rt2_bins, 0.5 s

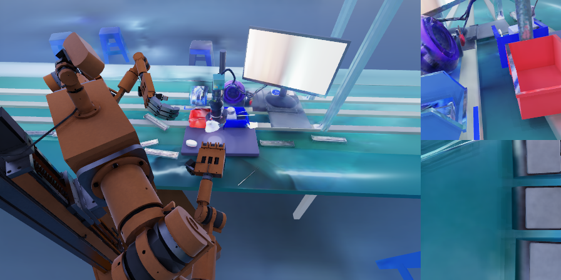R 345 -29 -11, -7 8 -99, -99 8 8, 23, tips -135 -56 128, -121 -84 123, -100 -111 119, -78 -137 109. L 405 428 102, 93 2 -37, 14 -94 31, 121, tips -131 38 143, -217 178 106, -191 209 105, -161 233 93. Camera 9 -557 845, 40 56 -72, 82 -58 0

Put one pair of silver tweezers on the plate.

0 128 129 128 130 129 128 205 128 128 128 128 128 127 128 128 127 128 128 128 128 128 128 128 128 128 0 128 128 128 128 128 128 128 128 128 128 128 128
